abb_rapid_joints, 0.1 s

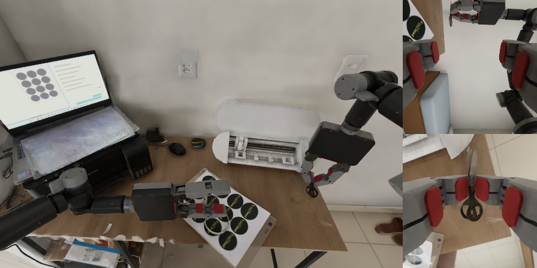R joints -19 85 -137 28 46 -91 -141, 514 -440 59, -1 1 -100, -42 -91 0, 12. L joints 45 83 -32 -45 -145 56 18, 372 -79 156, 7 -100 1, 0 1 100, 106. Torso joints 14. Base. Camera 76 0 687, 74 -1 -67, 1 -100 2
T_ROB_R: MoveAbsJ [-18.6,85.3,-136.8,28.3,45.8,-91.4,-140.6], vmax, fine, tool0;
T_ROB_R: g_MoveTo 11.5;
T_ROB_L: MoveAbsJ [44.9,83.4,-31.9,-45.0,-144.7,55.7,18.5], vmax, fine, tool0;
T_ROB_L: g_MoveTo 106.0;
Set_torso [14.1];
Set_base [0.0,0.0,0.0];

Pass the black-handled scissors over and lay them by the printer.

T_ROB_R: MoveAbsJ [-20.3,85.5,-135.0,29.1,43.4,-91.1,-140.6], vmax, fine, tool0;
T_ROB_R: g_MoveTo 11.0;
T_ROB_L: MoveAbsJ [45.1,85.2,-32.6,-39.6,-144.7,58.3,21.1], vmax, fine, tool0;
Set_torso [23.7];
